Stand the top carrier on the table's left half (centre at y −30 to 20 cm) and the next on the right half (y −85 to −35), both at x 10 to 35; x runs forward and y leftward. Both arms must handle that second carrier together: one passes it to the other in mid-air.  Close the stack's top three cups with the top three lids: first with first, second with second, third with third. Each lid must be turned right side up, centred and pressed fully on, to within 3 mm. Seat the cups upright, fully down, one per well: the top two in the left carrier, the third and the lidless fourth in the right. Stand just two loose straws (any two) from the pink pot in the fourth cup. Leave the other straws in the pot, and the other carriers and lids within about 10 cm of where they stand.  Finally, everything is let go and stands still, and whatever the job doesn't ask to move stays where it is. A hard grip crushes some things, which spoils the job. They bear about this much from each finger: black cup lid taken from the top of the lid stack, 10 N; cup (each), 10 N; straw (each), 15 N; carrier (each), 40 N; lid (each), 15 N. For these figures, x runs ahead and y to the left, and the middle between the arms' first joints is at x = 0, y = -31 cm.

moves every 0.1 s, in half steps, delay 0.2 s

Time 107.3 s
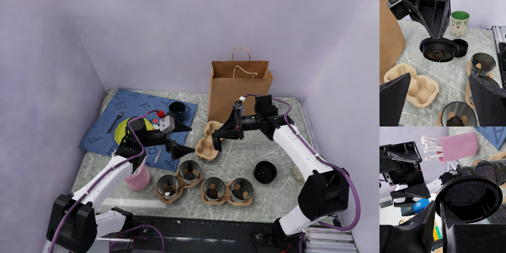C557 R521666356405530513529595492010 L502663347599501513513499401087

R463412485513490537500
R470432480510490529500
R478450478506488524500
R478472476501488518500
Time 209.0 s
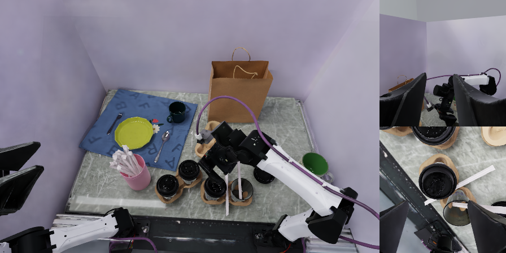C557 R522681324464592517561510578087 L439568285573442536544500410041

R507544483471504466500
R515536481478504476500
R519528480485504483500
R517524483489504489500
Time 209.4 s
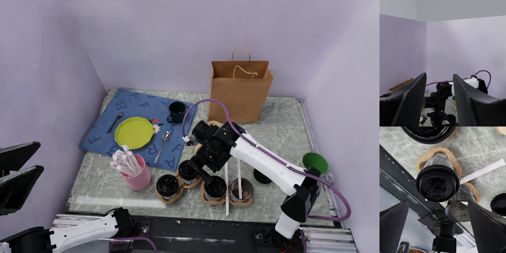C557 R520690325482598503564510576087 L439568285573442536544500410041

R513528485489502489500
R513532485487502489500
R513538485487502489500
R513540485487502489500
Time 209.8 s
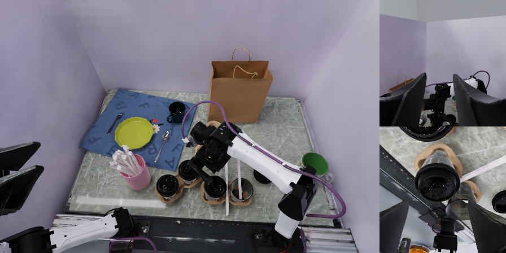C557 R520691324485599501565509576087 L439568285573442536544500410041

R513538485487502489500
R509532487489502491500
R507526487491502493500
R509522487492502495500
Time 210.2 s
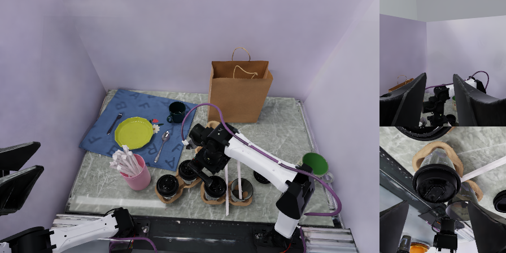C557 R521694324488599498565509575087 L439568285573442536544500410041

R509520489494502494500
R509518489494502494500
R509518489494502496500
R507514491494502496500
